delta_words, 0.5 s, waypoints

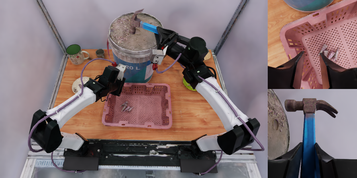R 88 480 562, -77 -14 62, 16 -99 -2, 25. L -104 799 480, 28 73 62, 90 1 -43, 33. Camera 968, -2 86 51, 100 2 0

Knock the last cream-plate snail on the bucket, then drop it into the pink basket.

R left 1 down 1 away 1 tipaway 0 close 25 L left 168 down 3 away 48 tipnear 16 ccw 27 tipright 1 open 14
